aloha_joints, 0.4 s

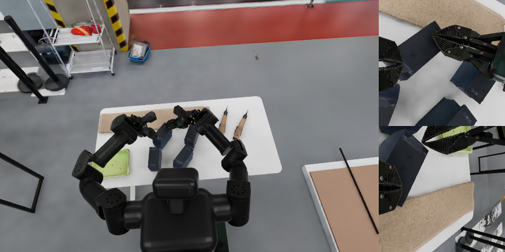R joints -57 -14 54 -58 -18 22 53, 589 75 123, 14 79 -60, 99 -17 1, 0. L joints -58 42 -55 -102 10 61 -64, 512 139 148, 12 -43 -89, -96 -27 0, 2. Camera -157 -48 1408, 50 -2 -87, -6 -100 -2
[-1.007, 0.742, -0.958, -1.781, 0.171, 1.059, -1.115, 0.02, -1.000, -0.244, 0.942, -1.021, -0.311, 0.384, 0.917, 0.00]

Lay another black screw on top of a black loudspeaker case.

[-1.011, 0.709, -0.971, -1.744, 0.162, 1.049, -1.104, 0.00, -1.000, -0.243, 0.945, -1.016, -0.310, 0.387, 0.920, 0.00]
